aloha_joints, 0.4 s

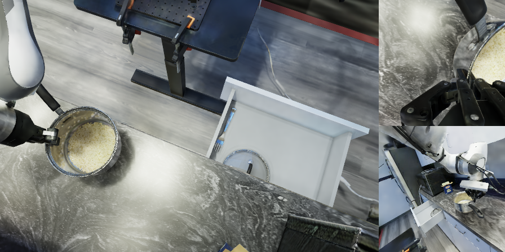R joints -47 41 44 -99 -22 125 -13, 642 -71 133, -6 17 -98, -27 95 18, 7. Camera 653 296 823, -23 -8 -97, -34 94 0
[-0.822, 0.712, 0.771, -1.733, -0.383, 2.175, -0.233, 0.08]

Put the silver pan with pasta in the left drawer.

[-0.821, 0.723, 0.769, -1.724, -0.384, 2.179, -0.243, 0.00]
